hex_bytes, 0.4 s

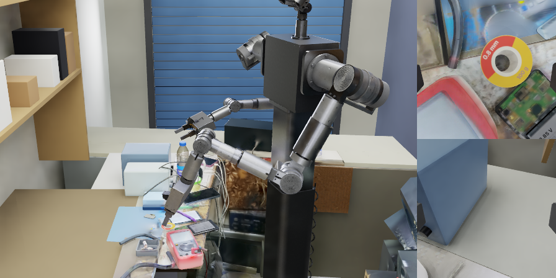R -133 774 2180, -87 37 -32, -36 -2 93, 80. L -134 837 1506, -38 92 12, 28 -1 96, 80. Camera 927, 0 34 94, 100 0 0

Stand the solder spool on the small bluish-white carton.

8008008008008008000008A18798787F086389F002
